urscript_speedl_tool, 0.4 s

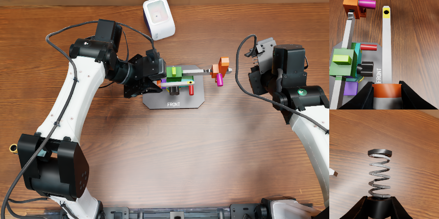R 270 713 351, 1 76 65, 94 -23 25, 22. L -20 702 300, 74 67 -1, 5 -6 -100, 25. Camera 896, 0 95 31, 100 0 0

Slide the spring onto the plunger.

speedl(in_tool([0.055, -0.027, -0.049, 0.07, 0.31, -0.63]), a=5) # right
rq_move(255) # right
speedl(in_tool([0.001, -0.001, -0.001, 0.00, -0.01, 0.00]), a=5) # left
rq_move(255) # left
